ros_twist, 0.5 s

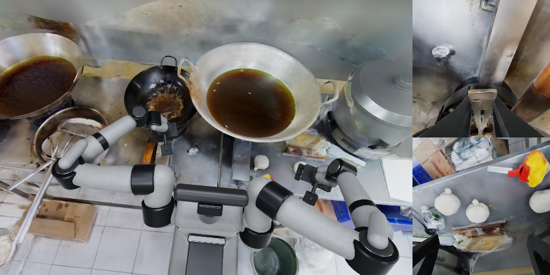R 214 -404 248, 21 -7 -97, 32 95 0, 89. L 347 211 250, 8 2 -100, -26 97 -1, 19. Camera -177 2 1185, 51 3 -86, 9 -100 1

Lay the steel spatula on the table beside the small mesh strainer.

right_twist: {linear: {x: 0.000, y: 0.000, z: 0.000}, angular: {x: 0.00, y: 0.00, z: 0.00}}
right_gripper: {position: 0.089}
left_twist: {linear: {x: 0.002, y: 0.002, z: 0.040}, angular: {x: 0.03, y: -0.11, z: -0.01}}
left_gripper: {position: 0.000}
